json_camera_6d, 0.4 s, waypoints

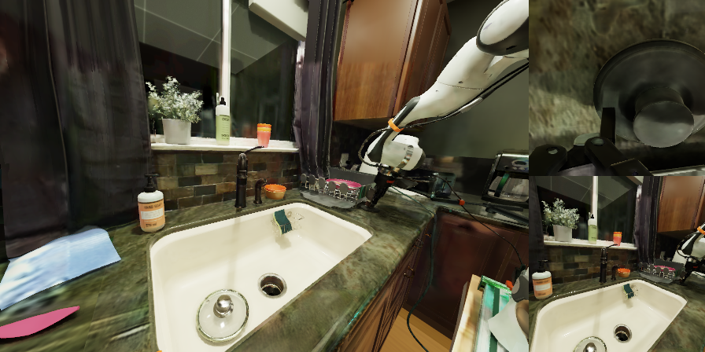R 546 142 814, -19 90 39, -85 6 -53, 65. Camera 305, 6 -98 -21
{"arm": {"position": [0.546, 0.142, 0.814], "rotation": [0.498, 0.431, -0.752, -0.847, 0.056, -0.528], "gripper": 0.065}}

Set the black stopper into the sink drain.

{"arm": {"position": [0.548, 0.147, 0.819], "rotation": [0.496, 0.428, -0.755, -0.849, 0.056, -0.526], "gripper": 0.064}}
